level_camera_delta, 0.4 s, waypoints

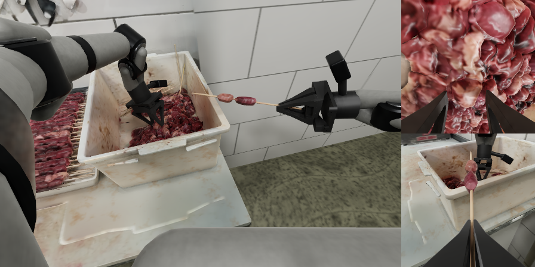R 181 278 350, -95 23 22, 23 0 97, 3. L -145 433 472, 31 94 -14, 86 -34 -37, 39. Base. Camera 487, 0 72 70, 100 1 0

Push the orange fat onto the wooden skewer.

R500500500500500500497 L501502502501500501501
